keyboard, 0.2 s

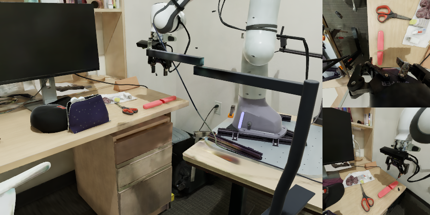R -12 316 1361, 0 100 0, -69 0 72, 88. Camera 481, 0 35 94, 100 0 0

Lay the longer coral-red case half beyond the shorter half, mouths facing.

-
